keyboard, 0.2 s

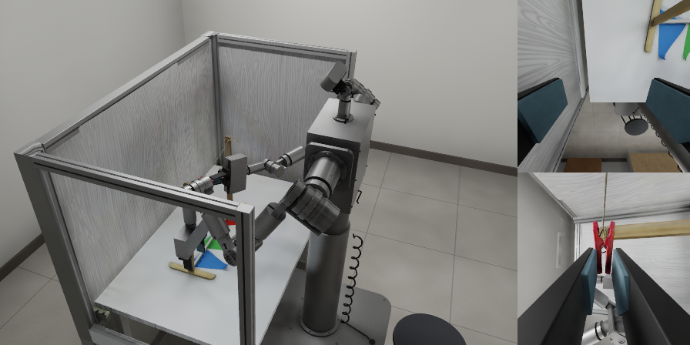R -177 1047 1476, -76 -15 -63, -6 98 -17, 14. L -225 1147 1149, 0 100 0, 37 0 93, 82. Camera 1484, 0 56 83, 100 0 0

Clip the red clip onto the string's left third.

R> a4 f1 w2 x5
